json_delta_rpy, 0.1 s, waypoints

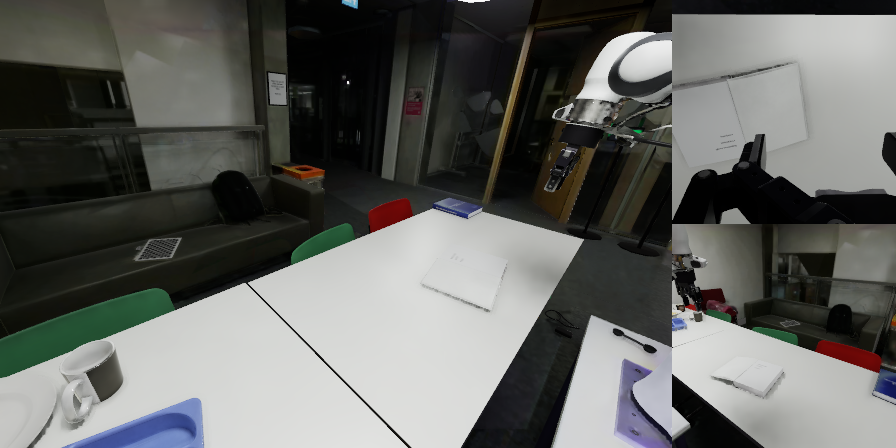R 343 -134 408, 12 10 -99, -2 99 10, 84. Camera 225 757 589, 66 -64 -39, -68 -73 4

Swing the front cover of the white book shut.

{"arm": {"position": {"x": 8.6, "y": -13.4, "z": -33.7}, "rotation": {"roll": -9.8, "pitch": 7.9, "yaw": -4.8}}}
